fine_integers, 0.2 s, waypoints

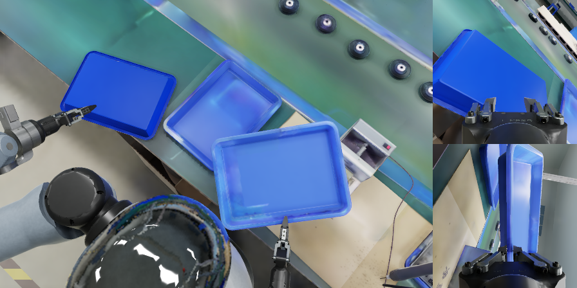R 263 -119 149, 87 49 -11, -2 25 97, 9. L 162 541 89, 82 -1 -57, 41 -69 60, 49. Camera 80 -36 1093, 23 19 -95, 64 -77 0
26272,-11899,14879,7612,17241,13545,934,16219,54100,8900,22882,9843,11989,4907

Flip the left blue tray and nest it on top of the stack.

28694,-9331,14471,6886,17636,14227,0,14112,53435,8156,21633,10377,12063,4950
